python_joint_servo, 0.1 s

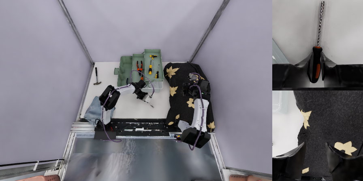R joints -21 57 58 -50 -18 -18, 252 -355 209, 70 6 -71, 8 -100 -1, 49. L joints -43 113 75 -35 33 80, 258 -31 39, -20 -57 -79, -81 55 -19, 16. Camera -177 29 982, 49 2 -87, 1 -100 -2
right.servo_j([-0.368, 0.988, 1.005, -0.867, -0.310, -0.321])
right.gripper.move(0.049)
left.servo_j([-0.758, 1.974, 1.308, -0.608, 0.577, 1.388])
left.gripper.move(0.016)

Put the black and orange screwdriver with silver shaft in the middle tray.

right.gripper.move(0.050)
left.servo_j([-0.757, 1.940, 1.327, -0.623, 0.587, 1.397])
left.gripper.move(0.000)
